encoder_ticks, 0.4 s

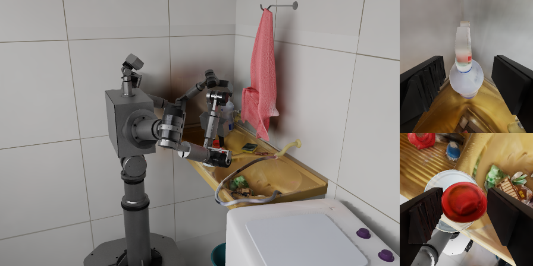R joints 159 -102 -85 -94 16 132 15, 371 -62 130, 26 28 -92, 50 -86 -12, 50. L joints 13 89 -71 -69 20 116 -61, 630 382 262, 62 53 -58, 65 -76 0, 56. Camera -333 -1597 795, 35 87 -34, 93 -37 0
3861,882,1082,980,2230,3550,2218,50,2196,3060,1242,1264,2271,3368,1351,56

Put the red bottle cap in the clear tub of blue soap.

3858,861,1067,992,2282,3539,2265,9,2191,3060,1243,1268,2270,3368,1354,56
